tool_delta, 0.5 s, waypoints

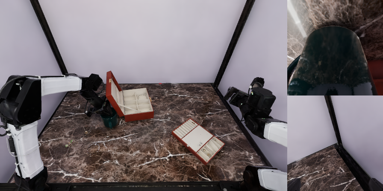R 464 429 523, 31 18 93, 90 25 -35, 96. L -189 572 524, 50 87 0, -1 0 100, 15. Camera 652, 0 65 76, 100 0 0

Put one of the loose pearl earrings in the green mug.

R500500500500500500500 L500500500502499500515
